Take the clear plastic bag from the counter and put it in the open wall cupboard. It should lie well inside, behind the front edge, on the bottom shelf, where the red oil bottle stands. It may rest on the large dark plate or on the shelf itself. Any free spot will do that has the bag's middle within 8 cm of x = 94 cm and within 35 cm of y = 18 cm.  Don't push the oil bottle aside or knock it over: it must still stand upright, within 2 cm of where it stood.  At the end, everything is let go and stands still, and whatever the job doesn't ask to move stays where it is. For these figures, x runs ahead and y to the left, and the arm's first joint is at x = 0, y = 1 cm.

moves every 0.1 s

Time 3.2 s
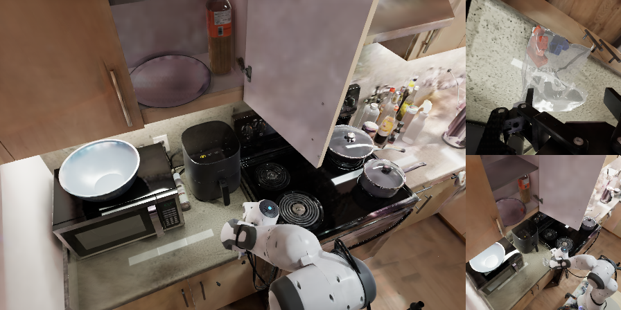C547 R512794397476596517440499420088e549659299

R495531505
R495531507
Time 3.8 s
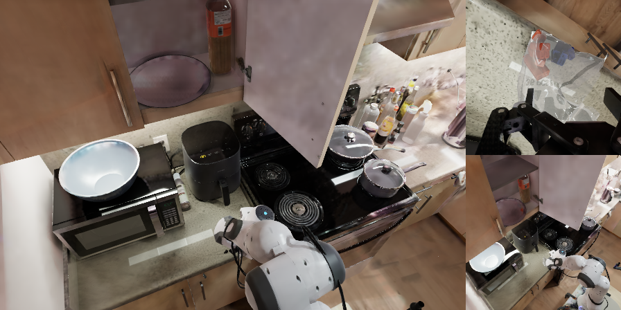C547 R510806398477596516441499419088e537663308

R497507504501499500460
R498503503500499500460
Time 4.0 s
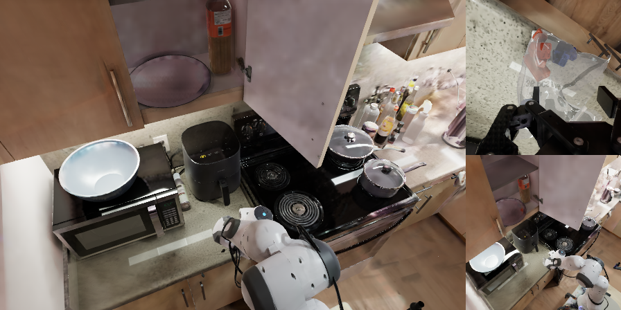C547 R510808399478596517441500419070e535664309

R499500502500500501460
R499500501500500501460
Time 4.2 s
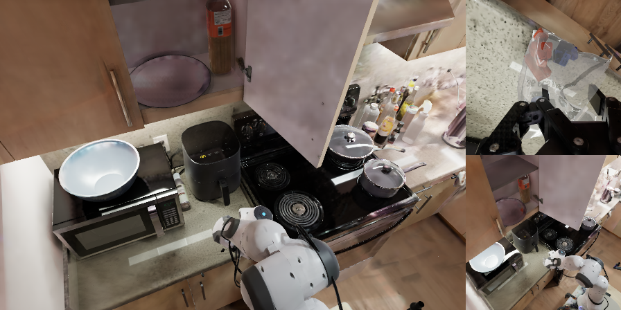C547 R509808399478596517441500419050e535665310

R499500500500500501460
R499500500500500500460
